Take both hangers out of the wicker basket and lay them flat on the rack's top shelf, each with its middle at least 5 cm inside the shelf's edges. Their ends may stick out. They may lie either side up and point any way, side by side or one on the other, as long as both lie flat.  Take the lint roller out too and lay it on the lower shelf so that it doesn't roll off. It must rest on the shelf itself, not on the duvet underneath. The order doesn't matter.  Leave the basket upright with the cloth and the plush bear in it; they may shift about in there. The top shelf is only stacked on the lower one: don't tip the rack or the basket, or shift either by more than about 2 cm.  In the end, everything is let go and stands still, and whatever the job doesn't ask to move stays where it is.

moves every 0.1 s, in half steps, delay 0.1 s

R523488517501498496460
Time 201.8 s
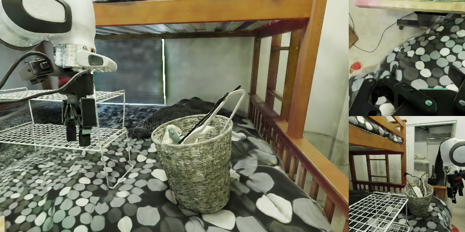C518 R441557361499596473433519571089e360457298

R545476532504496491460
R568466549505494486460
R562468544503496489460
R569468547503496489470
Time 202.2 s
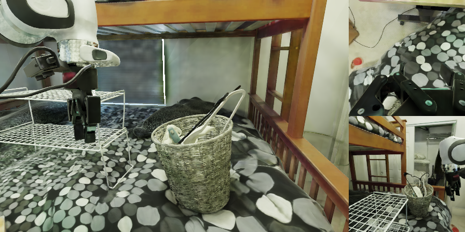C518 R445554365503597475432520571061e362456299

R576468551503494487479
R586464557502494485489
R571470546503494487500
R572468550503496487500
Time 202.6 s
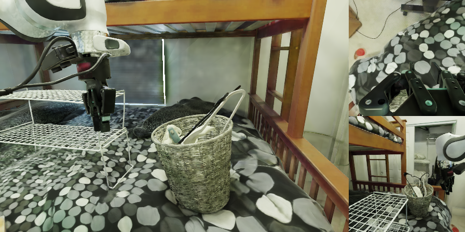C518 R454549372509597478432522569035e366454303

R576466551502494485500
R584462558502494483500
R570468549503496487500
R572470550503496487500
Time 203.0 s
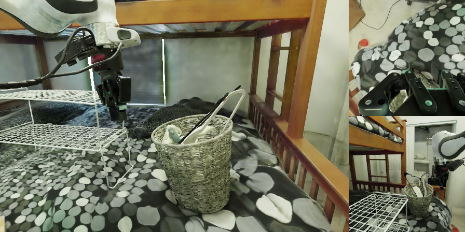C518 R463545378516597480431525568036e371453307

R577470553502496485500
R585466560504494483500
R570472551503496487500
R573474552505496486500
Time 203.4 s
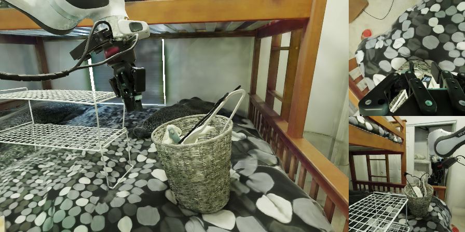C518 R473540385522596483431528566036e376453311

R577474555504496484500
R587470561506496482500
R572476550505498486500
R573476554505498486500
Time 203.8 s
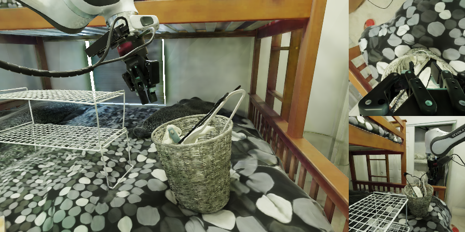C518 R482537392528595486430531565036e381452315

R578476557504498484500
R588474563506496482500
R573480554504496484500
R575482556505496486500
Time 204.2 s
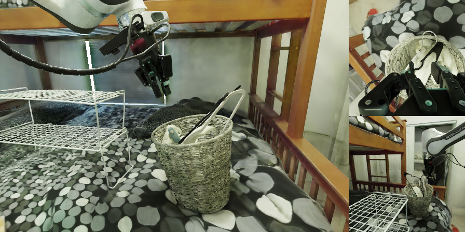C518 R492534399535593489431534564036e387453320

R580482559506496484500
R588478565506496482500
R573482554505498486500
R575484556507498486500
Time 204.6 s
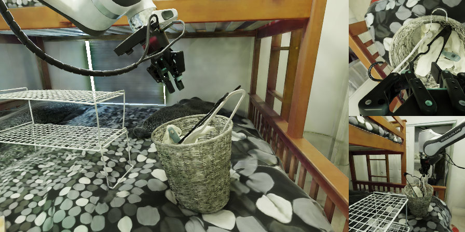C518 R501532406541591492431537563036e393454324

R581484560506496484500
R586482563508496482500
R573484554507496486500
R568486551507498488500
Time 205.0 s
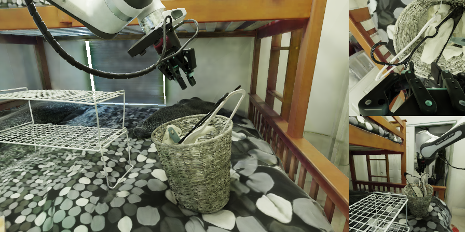C518 R511530413547588495432540562036e400456328

R560486545505498488500
R556484542505498488500
R550486537505498488500
R543486533504498491500
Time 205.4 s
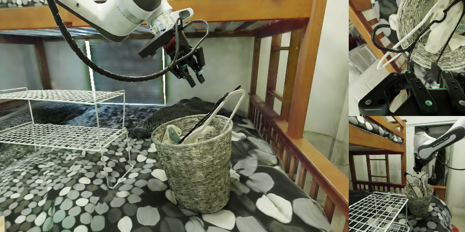C518 R518529418551586497433542561036e405458331

R536488528504500493500
R533488525504500493500
R530488523504500493500
R528490522504500493500
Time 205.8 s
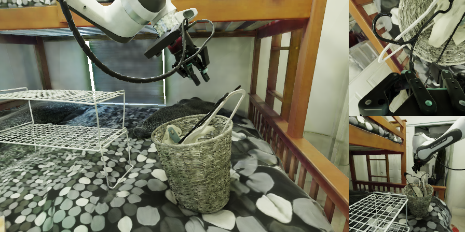C518 R522528421553585498433543561036e408459333

R526490520504500493500
R523490519504500493500
R518492514503500495500
R515492511
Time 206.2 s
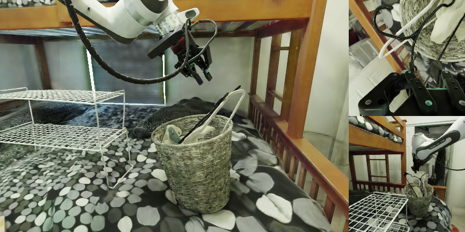C518 R524528423554584499434544561036e410460334

R513492509
R510492508
R510492508
R508494506
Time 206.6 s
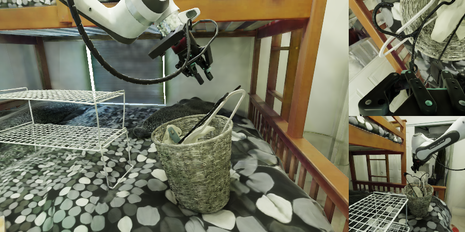C518 R525528423555584499434544561036e410461335

R505496505
R503498503
hold
hold
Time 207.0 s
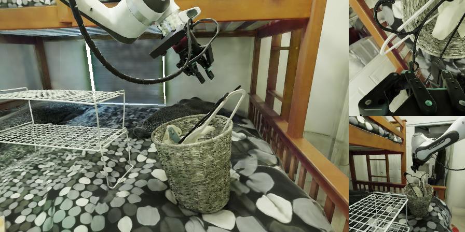C518 R526527424556583500435544562036e411461335

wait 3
R517524496
R535548493
R547566490
R553576491
R551570491
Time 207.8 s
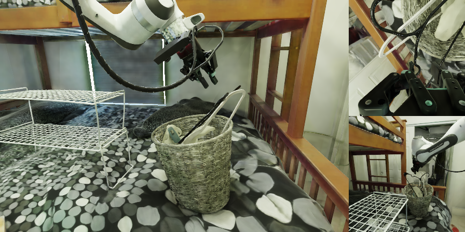C518 R530533423556583500435544562036e414462336

R546558495
R536540497
R531530499
R525524500
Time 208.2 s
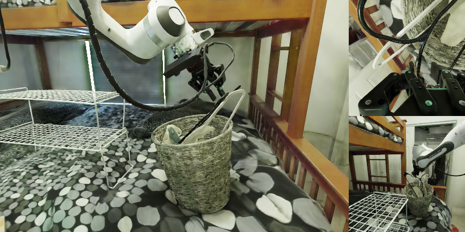C518 R536542422555583500434543562036e419466338

R522520499
R520518499
R518516498
R518514498
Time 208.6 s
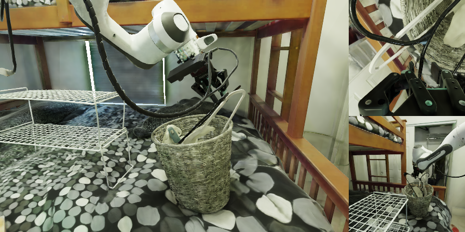C518 R539546423555583500434543562036e421468339

R518514498
R518514498
R514510497
R510506498
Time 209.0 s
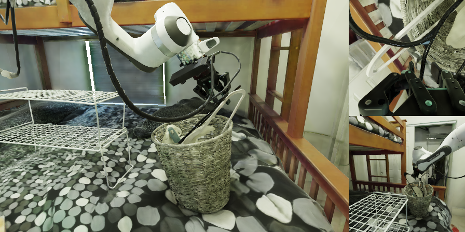C518 R541548423555583500434543562036e423469340

R508502498
R505498497
R505498497
R503498497
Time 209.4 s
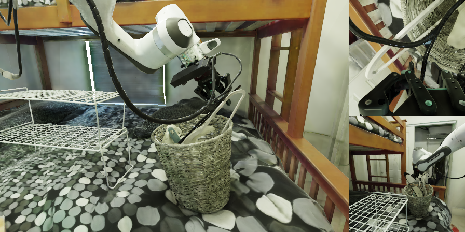C518 R541549423555583500434543562036e424469340

hold
hold
hold
hold
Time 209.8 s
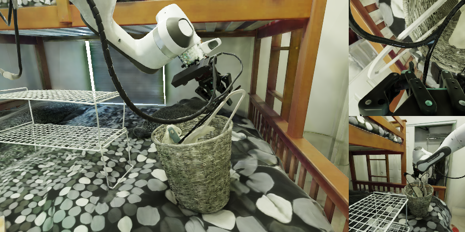C518 R542549422556583500435544562036e424469340

hold
hold
hold
R500500498500500500464
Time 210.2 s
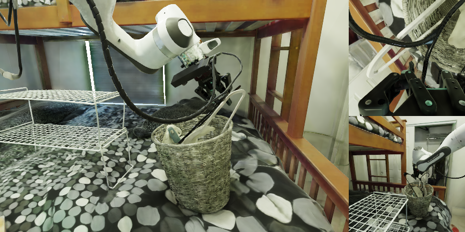C518 R542549422556583500435544562036e423469341

R500500500500500500464
R498500500500500500467
R498500500500500500477
R498500500500500500486
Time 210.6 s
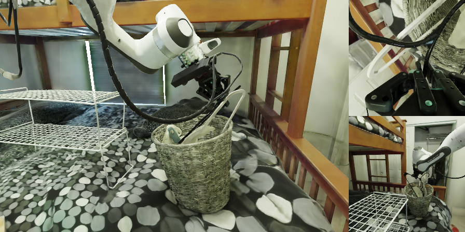C518 R542549422556583500435544562010e423469341

R500500500500500500493
R498500500500500500493
R500500500500500500493
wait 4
R502468501
R507436504
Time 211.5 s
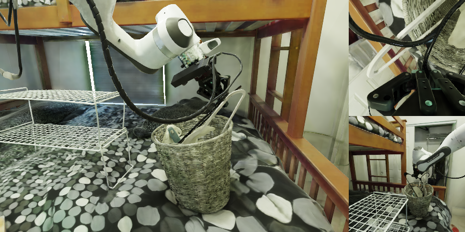C518 R542548423556583500435544562007e423469341

R510406508499500502493
R508390506494500508493
R504370507485498522493
R502366510480498530493
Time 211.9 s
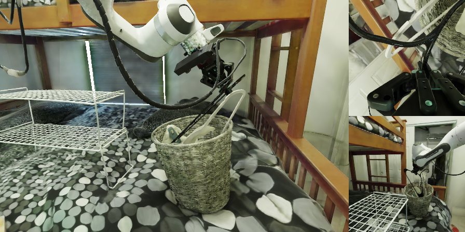C518 R545536423557582499436545563007e424470341

R501398514484496529493
R475418531490500533493
R458440539493504537493
R454460540496504534493
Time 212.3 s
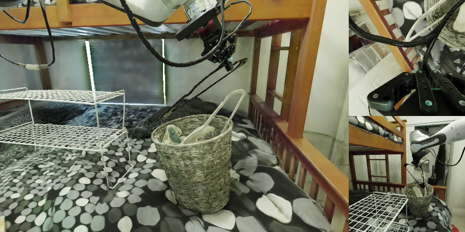C518 R543517423547588491433542561007e426473345

R441478543505506528493
R428496540510508524493
R414506534512512522493
R427504520511512518493
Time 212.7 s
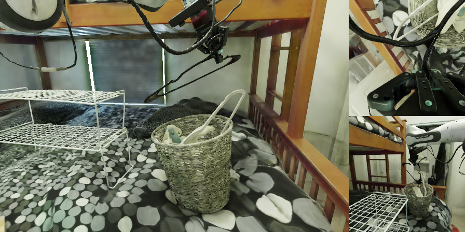C518 R535513429537592490432535565007e429480352

R416502517510514516493
R402500512510516516493
R385502510511518518493
R400502502506514515493
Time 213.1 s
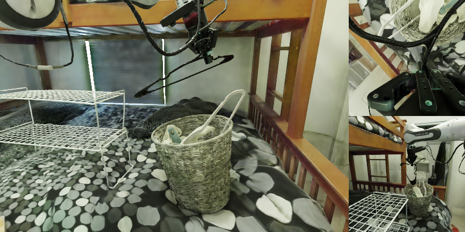C518 R527514435532594494436527572007e426478352

R397504499506514515493
R392506498508514515493
R383510502510516516493
R403508499507512513493
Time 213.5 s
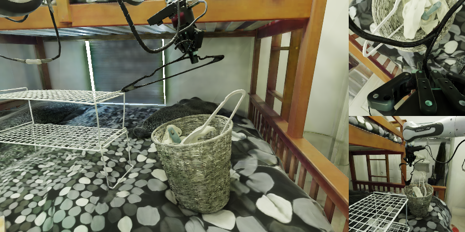C518 R515514438527596496440520578007e422473350

R402508502507512511493
R398510504509514510493
R389512511511514512493
R408510504509510510493
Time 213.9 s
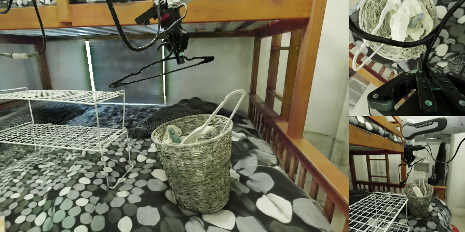C518 R503514440523597497445515582007e417469347

R406510503508510508493
R402510503508512508493
R391512508511514510493
R410510504508510508493
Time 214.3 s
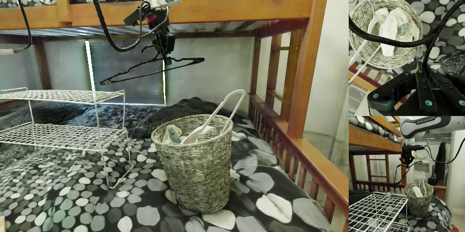C518 R492515444520598500450510586007e412465345

R408510504508510508493
R404512505508510508493
R393514510511512510493
R410512504508508508493
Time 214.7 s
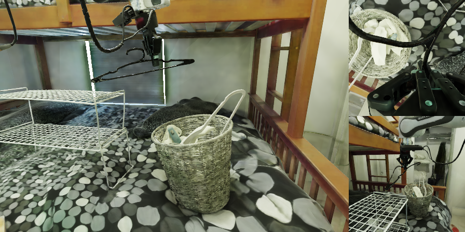C518 R480517447517599503455505589007e407462342

R408512502508508506493
R404512503508510506493
R395514507508512508493
R412512503506508507493
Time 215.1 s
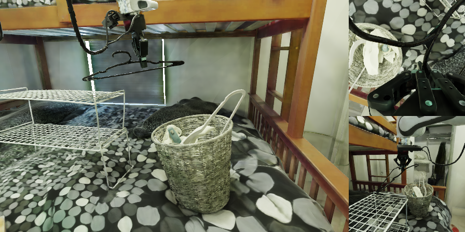C518 R469518450515599505460501592007e403460340

R410512504506508507493
R408514504508508506493
R397516509508510508493
R414514503508508506493
